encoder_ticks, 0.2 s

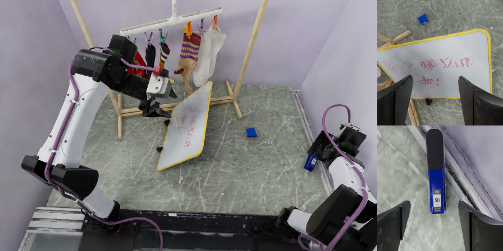R joints -34 71 40 -12 0 0, 273 -493 106, 61 -42 -67, -56 -83 1, 67. L joints -16 93 117 -86 57 79, 271 99 362, 1 -88 -47, -93 16 -33, 61. Camera -126 46 831, 57 0 -82, 4 -100 3
1657,2853,2505,1914,2049,2043,67,1861,3106,3382,1065,2695,2952,61

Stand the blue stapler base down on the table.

1644,2879,2505,1949,2029,2027,66,1861,3106,3382,1065,2695,2952,62
